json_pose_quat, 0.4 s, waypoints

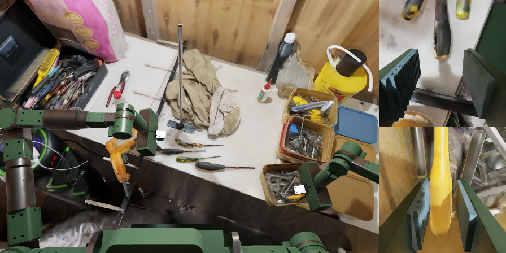R 221 -489 43, -10 0 -99, 99 7 -10, 22. L 413 54 90, 0 -28 -96, -100 1 0, 38. Camera 36 -49 1034, 43 -2 -90, 0 -100 2
{"right": {"position": [0.221, -0.489, 0.043], "rotation": [0.040, -0.683, -0.729, 0.034], "gripper": 0.022}, "left": {"position": [0.413, 0.054, 0.090], "rotation": [0.099, 0.696, -0.704, 0.098], "gripper": 0.038}}

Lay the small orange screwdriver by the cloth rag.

{"right": {"position": [0.221, -0.489, 0.042], "gripper": 0.000}, "left": {"position": [0.413, 0.055, 0.088], "rotation": [0.098, 0.697, -0.704, 0.096]}}
